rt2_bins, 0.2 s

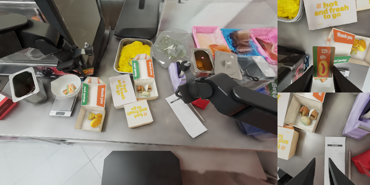R 470 -145 148, 36 27 -89, 46 -88 -9, 24. L 556 264 185, 4 -25 -97, -100 -9 -2, 35. Base. Camera 220 27 595, 49 0 -87, 0 -100 0

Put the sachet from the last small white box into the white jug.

0 145 142 119 129 137 111 194 128 152 123 125 128 135 178 128 128 128
